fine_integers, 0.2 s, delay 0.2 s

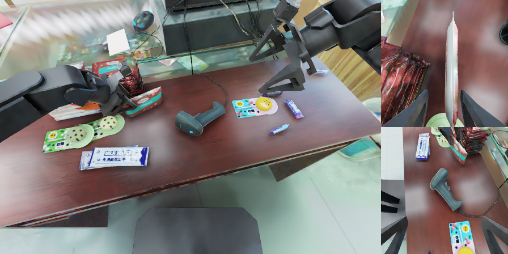R 518 -128 215, -2 71 -71, 100 2 0, 100. L 554 217 70, 37 -45 -81, -85 -52 -10, 43. Base. Camera 218 28 483, 51 0 -86, 0 -100 0
51797,-12750,21537,-17393,-17761,-7187,9954,55370,21692,7038,24281,-14086,8462,4341,0,0,0

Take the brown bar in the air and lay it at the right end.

51698,-12770,21326,-17397,-17735,-7109,10000,55188,21388,6751,24227,-14125,8372,2481,0,0,1
